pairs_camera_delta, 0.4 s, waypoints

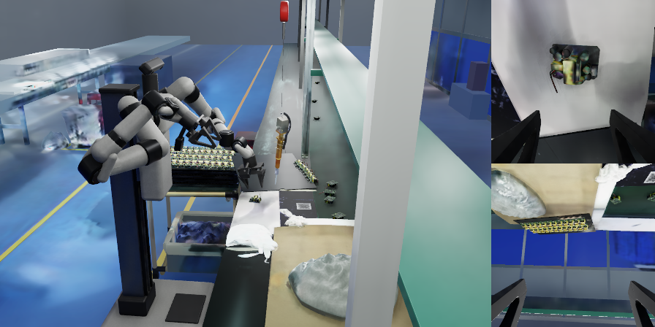R -103 -75 1521, 78 62 12, 12 -33 94, 89. L 38 94 1915, 20 94 29, -94 10 31, 59. Camera 804, 0 -94 -34

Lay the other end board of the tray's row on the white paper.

R: grip=-1 | L: position x=+133 y=-51 z=+62 rotation rx=+5.4 ry=+0.1 rz=-11.8 grip=+2
